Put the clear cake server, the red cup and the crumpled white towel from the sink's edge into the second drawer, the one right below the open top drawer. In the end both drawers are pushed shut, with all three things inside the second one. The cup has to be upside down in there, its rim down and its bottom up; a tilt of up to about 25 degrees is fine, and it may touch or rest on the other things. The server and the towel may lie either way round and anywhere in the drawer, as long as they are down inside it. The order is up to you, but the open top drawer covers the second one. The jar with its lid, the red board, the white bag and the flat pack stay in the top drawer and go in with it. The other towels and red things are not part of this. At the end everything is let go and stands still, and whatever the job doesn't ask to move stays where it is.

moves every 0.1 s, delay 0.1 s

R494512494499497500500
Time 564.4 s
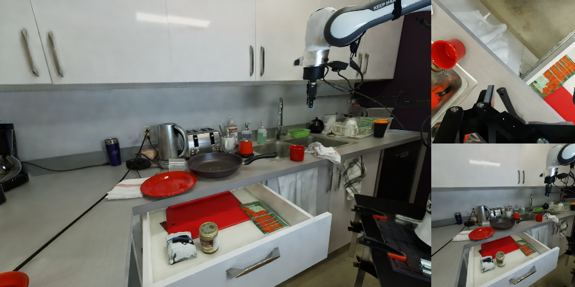C514 R600516440504599515459515410089e685452349

R487525488499494500500
R481535484498491500500
R477541481498489500492
R476542480497488501492
R476541479497488501493
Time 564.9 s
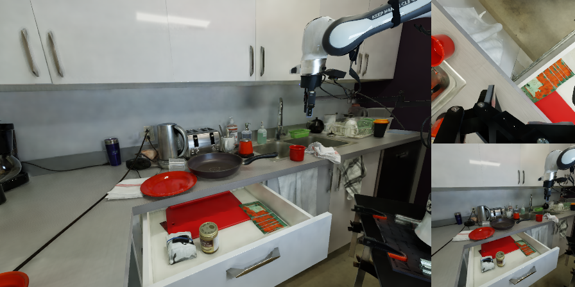C514 R595527435505599513468514406081e684451350

R477541479497489502500
R477540479497489502500
R477540479497489502500
R476540479497488501492
R476540479497488501492
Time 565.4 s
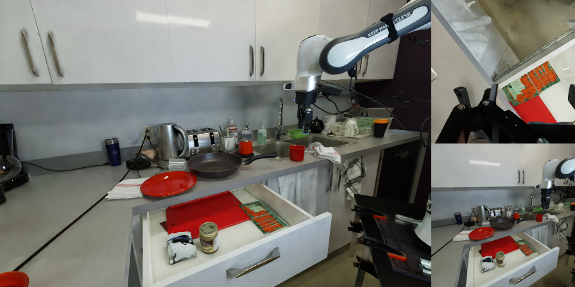C514 R586544427503599510482511402076e680450354

R475540480497488501493
R475541480496489501500
R475541480496489502500
R475540480496489502500
R476540480497489501492
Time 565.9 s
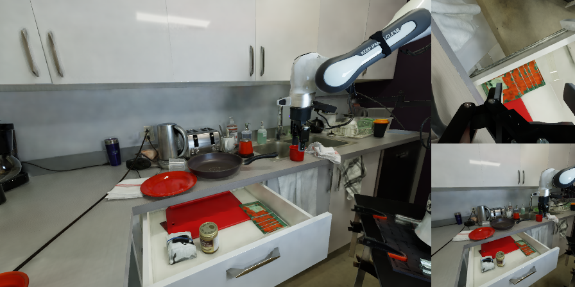C514 R579559420502600507495507400072e673450358

R476540480497489501492
R475540480497489501494
R475541480496489501500
R475542480496489501500
R475542481497489501500
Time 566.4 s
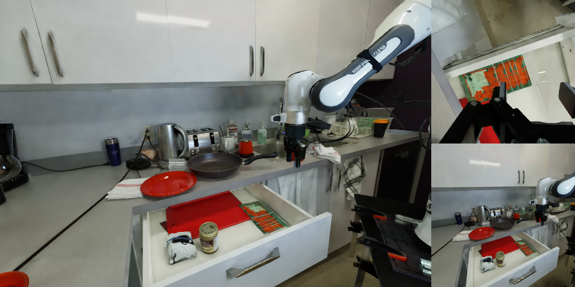C514 R572573413502600504507504400064e663450362

R475543481497490501492
R476543481497491501492
R476543481497492501493
R476543483498493501500
R475543483498494501500
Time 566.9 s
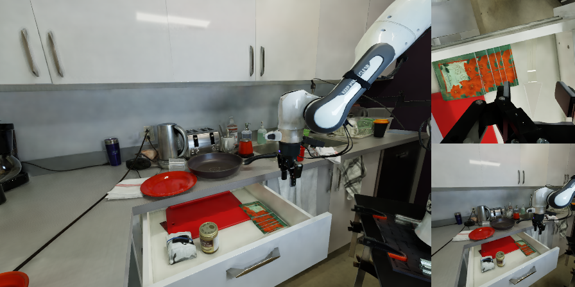C514 R565590405502600502519502402056e648452367

R474543484498495501500
R474543485498496501492
R474541487498497501492
R476537489498498502493
R478532491
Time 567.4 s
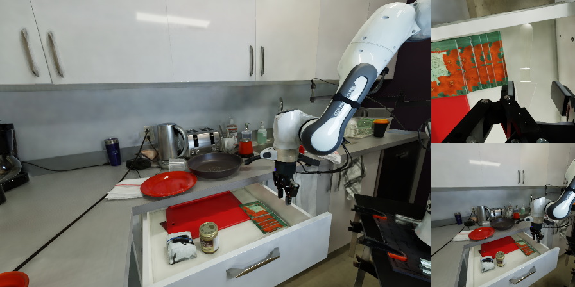C514 R559604400502600501523500403047e637456371

R483521494
R485516495
R486512496
R486511496
R487510495
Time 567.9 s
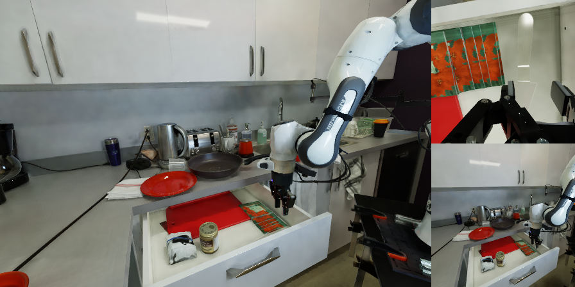C514 R556612398501600500524500403047e629461373

R488510495
R488510495
R488509496
R488509496
R489506496
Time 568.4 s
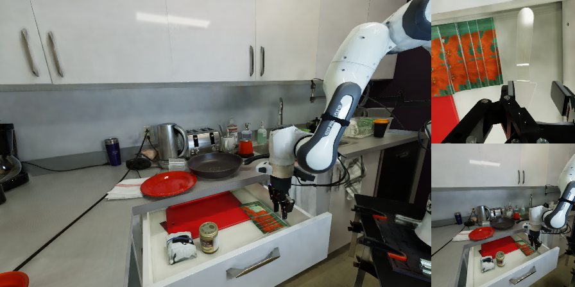C514 R555615397501600500525500403047e626462373

R491504497
R492502498
R492500498
R492499498
R492499498
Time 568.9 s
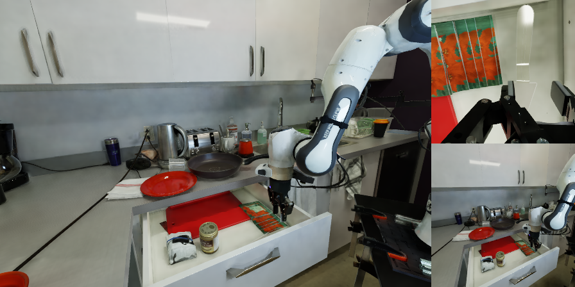C514 R554616397501600500524500403047e624463374

R494499499
R496500499
hold
hold
hold
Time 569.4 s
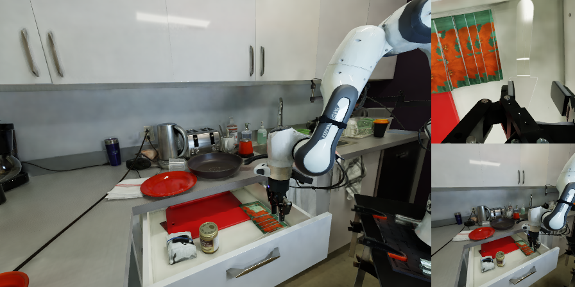C514 R553616397500600500523500403047e623464374

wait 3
R500514500
R500529500
R500543500500499499500
R499552500
R498553500
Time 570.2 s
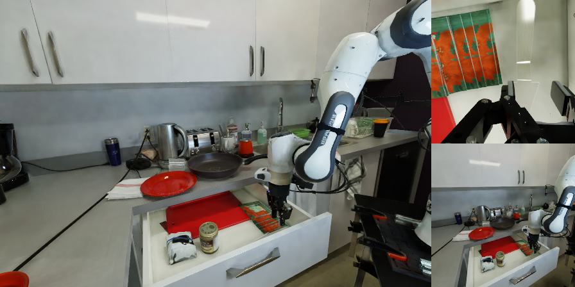C514 R553624396500600500523500403047e619468375

R496550501
R496540502
R496531502
R496521502
R497513502
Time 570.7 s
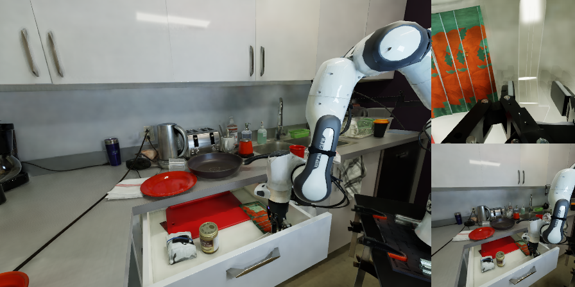C514 R553640396501600499523499403047e609478378

R497507502
R498502502
R499500502
hold
R500500501501499500460
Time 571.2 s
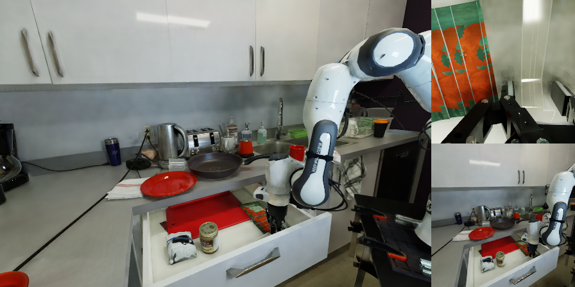C514 R552641396501600499523499403047e607480379

R501500501501499500460
R501500501501499500460
R501500502501499500466
R502500502501499500476
R502500502501499500482
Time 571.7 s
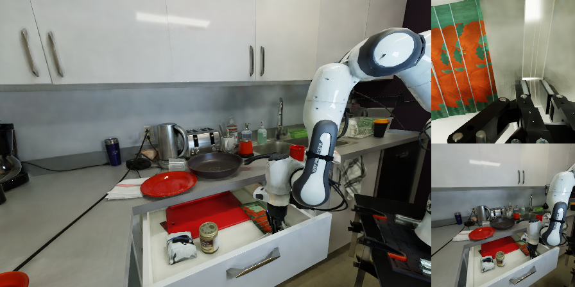C514 R552641396500600500524500403018e607480379

R502500502501500500482
R502500501500500500482
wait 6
R500493499
R498486499
R497471499
R496457498
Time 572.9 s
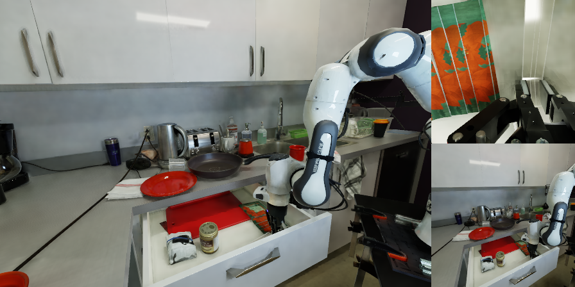C514 R552640397500600500524500403018e609478378

R497445497
R499438496
R501439495
R502442494
R503452494
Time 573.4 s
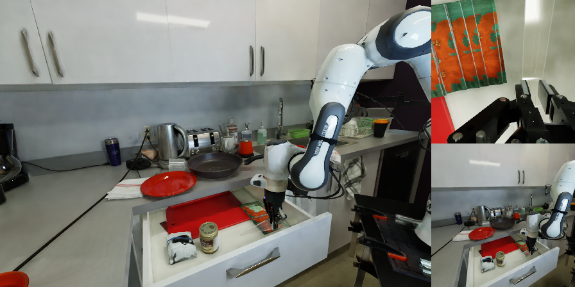C514 R549622397499600501524501403018e617469375

R504461494
R504474494
R504483494
R504489494
R503492495
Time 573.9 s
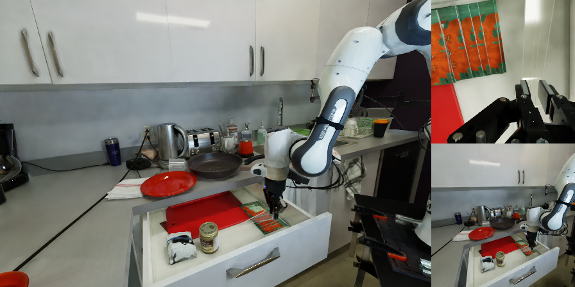C514 R550616397499600501524501403018e623464374

R502492495
R501492496
R500492496
R500493498
R500496499
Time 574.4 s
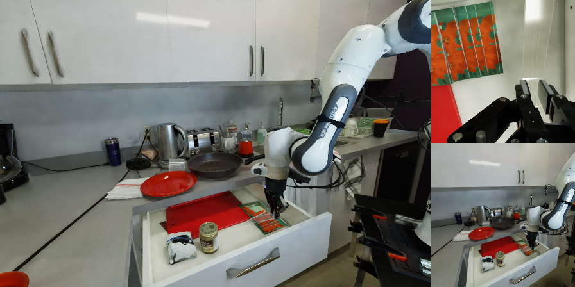C514 R550614396500600500524500403018e624464373

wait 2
R500502500
R500502499
R499502500
R499502500
R499502500
hold
R499502500
R499502500
R502481507
R505460514
R507440520
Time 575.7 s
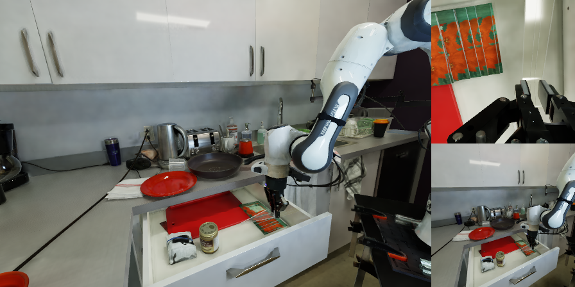C514 R551610398501600500523500403018e629461372

R509424524
R512419526
R515421528500500500490
R520429534499502500490
R523437539499504500490
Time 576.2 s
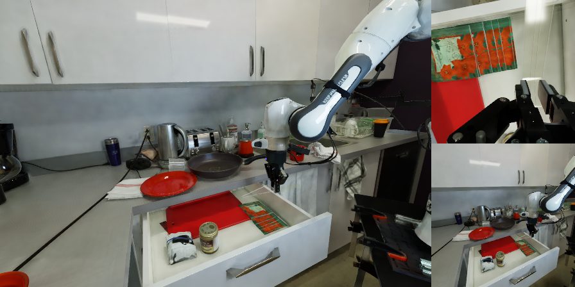C514 R555584409501600501520501402018e644454369

R523451542499505501490
R522463541499506501490
R520472539498506501490
R520481538498506500490
R519486540498506500490
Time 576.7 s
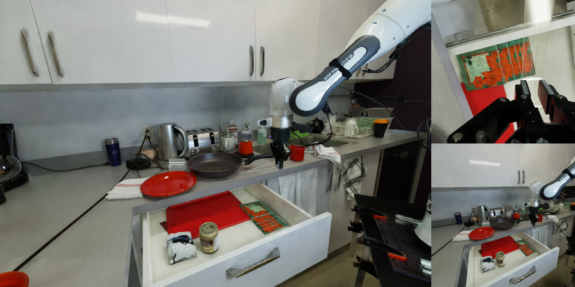C514 R564572425501600501511501401018e653451368

R518488541498507500490
R519491542498508501490
R518494543499508501490
R518496543498508501490
R517498543498508500490
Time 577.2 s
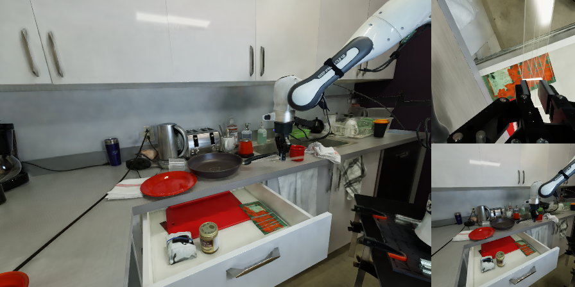C514 R573570440500600501498501400018e654451371

R517499544498508500490
R516500545498508500490
R515501546498508500490
R515501547498509500490
R515501547498509500490
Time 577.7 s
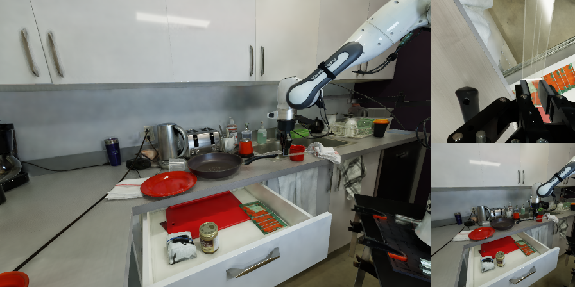C514 R582570456501600501485501401018e653452375

R515501547498509500490
R516501547498508501490
R515501547498508501490
R514510545499507501490
R513519543499506500490
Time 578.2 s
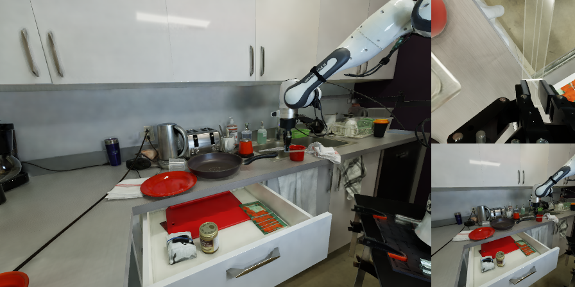C514 R590571470500600501474501403018e650454380

R510526539499505500490
R505536532
R501543527
R499547523
R497545518
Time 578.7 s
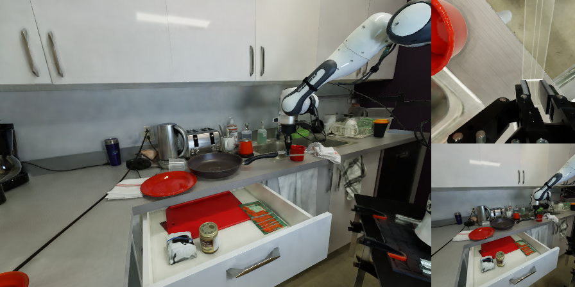C514 R595585479502600499468500405018e643459388

R495540515
R493528512
R492518510
R492510510
R493505509501498502490
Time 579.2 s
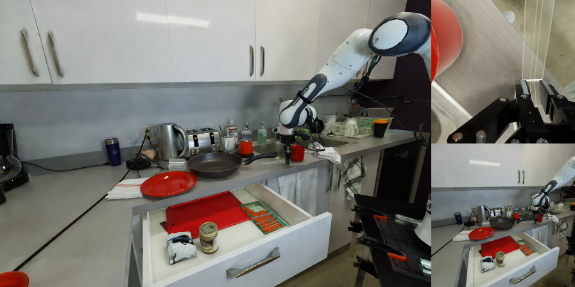C514 R595595480502600499468500405018e639463393

R493502509501498502490
R493501509501498502490
R493501508501499502522
R494501508501499502522
R494501508501499502522
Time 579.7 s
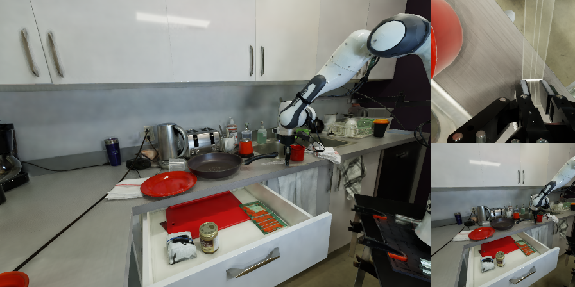C514 R595595481502600499469500405032e638463394

R495501507501499502513
R497501505
R498501503
hold
hold
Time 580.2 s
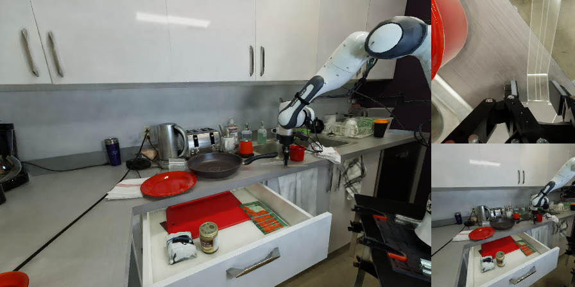C514 R594595483500600500469500405041e638464394

hold
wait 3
R501485498
R502470497
R502460495
R504455492
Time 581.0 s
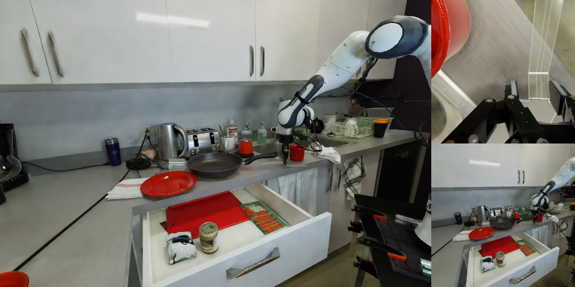C514 R592592484499600501469500405041e639463393

R507464492
R509477492
R511489493499500496500
R511496494499500496500
R511499494499500496500
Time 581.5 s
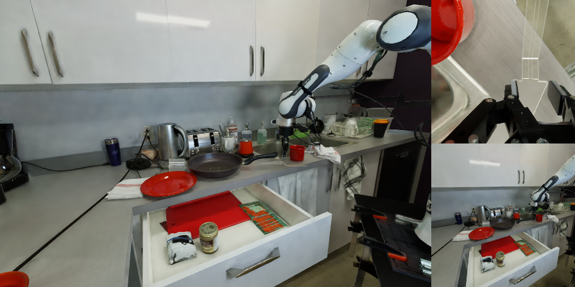C514 R591583483496600501470499405041e642460390

R511498494499500496500
R509498495499500496500
R506497495
R502497496
R500497497
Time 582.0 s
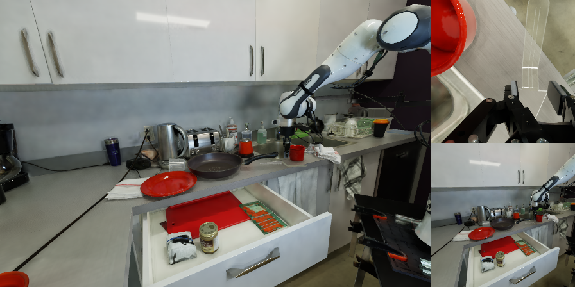C514 R594583482501600499470500405041e642460390

R499499498
hold
hold
hold
hold
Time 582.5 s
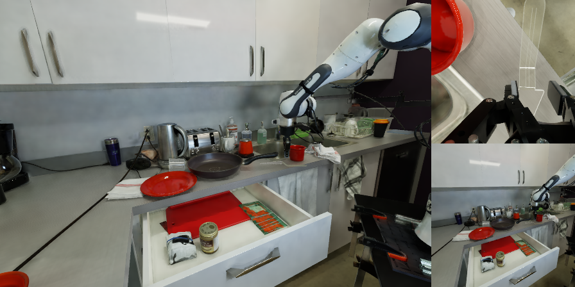C514 R594583481501600499470500405041e643459388

hold
R502501486502501498500
R504502471503501496500
R505502458504501494500
R502501451505500495500
R500500449506500496500
R500500450507499497500
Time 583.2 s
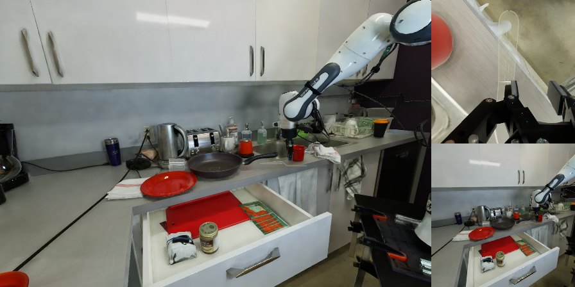C514 R595584468510599502470505405041e646456383

R496500451507498498493
R493500451507496499493
R489500452507495500495
R484501453507494501500
R481501454508493502500
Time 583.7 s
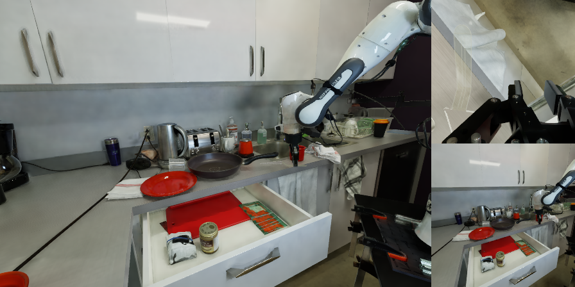C514 R592585449515598511475515404033e652452374

R479501456508492502500
R478501456507492503493
R477501457507491503493
R476501458507491503494
R476501458507491503500
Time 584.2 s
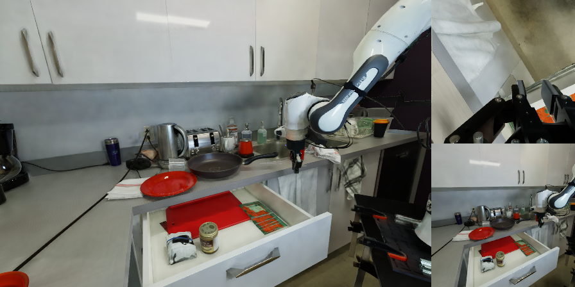C514 R585586432513597522486523404026e655451369

R475502458507491503500
R475502458507491503500
R475502458506491503493
R475502458506491503493
R475502458506491503495
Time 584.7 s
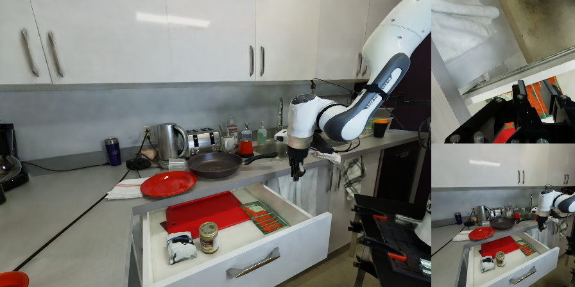C514 R576587416508595531497532405019e656450365

R475502458506491502500
R474502457506490502500
R474502457506490502500
R474503457506491502492
R475505458506491501492
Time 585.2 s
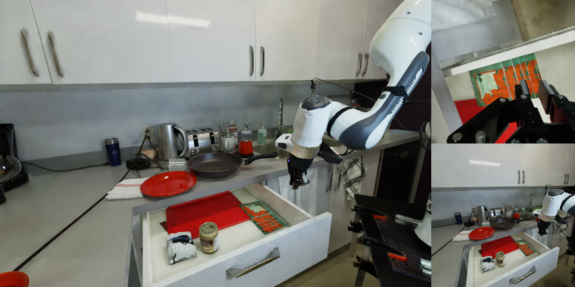C514 R569587401502592539507539408018e654450362

R475506458506492500494
R474507459507492499500
R472506458507492499500
R469506458507491499500
R468508458507491500493
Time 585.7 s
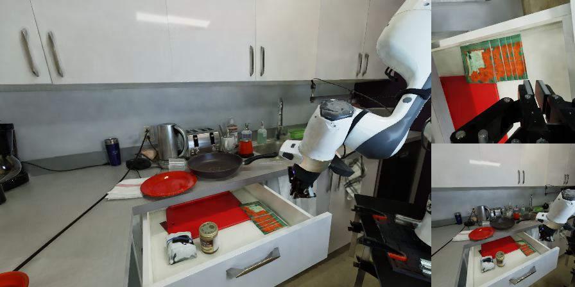C514 R561588383495588548518548414011e650451359

R468509458507492500493
R468510457506492500494
R468514457506492500500
R467518457506492501500
R468522458506492502500
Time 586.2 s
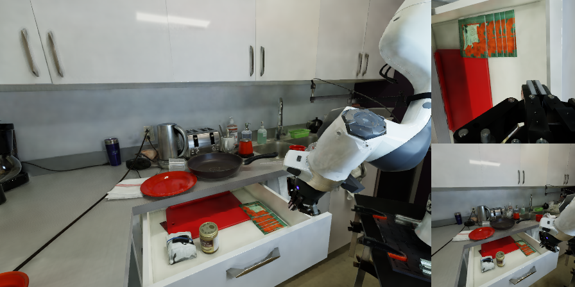C514 R552590368487583554527556421004e642454357

R469529460505492504490
R470534461505492505496
R471538463504493506497
R473543466504494506500
R474546468503494507500
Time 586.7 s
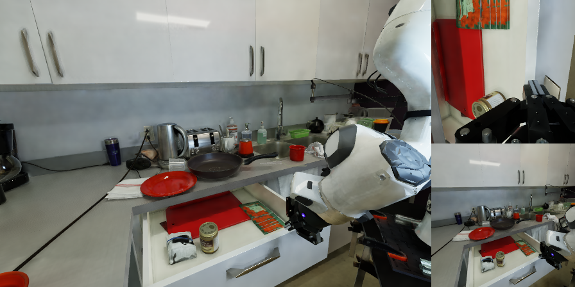C514 R545598357475578557530563428000e630458355

R475548470503494508500
R477551473503495507500
R478554477502496507500
R479555479502496506500
R480558485501497505500
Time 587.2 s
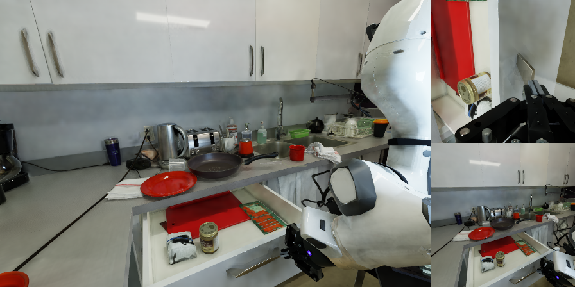C514 R539613348462572558528569433000e616468351

R482560489501498503500
R484561492501499503500
R486561496
R488562499
R489562501
